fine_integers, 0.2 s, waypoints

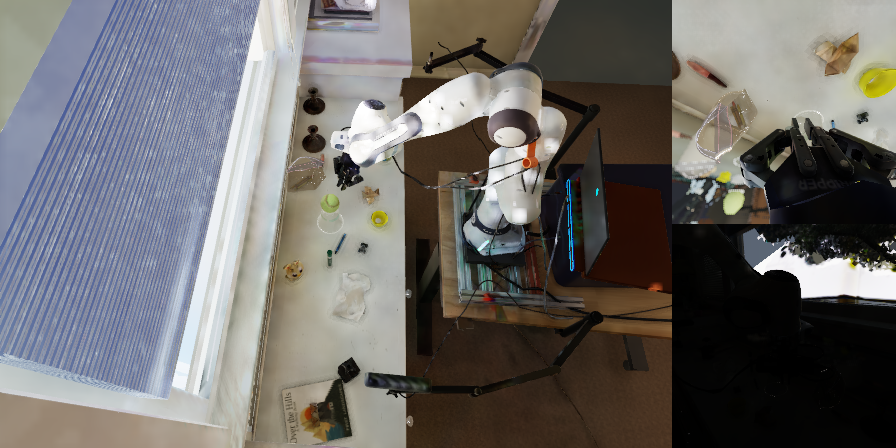R 517 -89 101, 25 25 -94, -70 72 0, 18. Camera 473 728 1394, 4 -46 -89, -100 -7 0
51742,-8887,10071,-10561,25943,1949,1755

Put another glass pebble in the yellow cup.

48684,-7332,10349,-10044,26986,1398,20
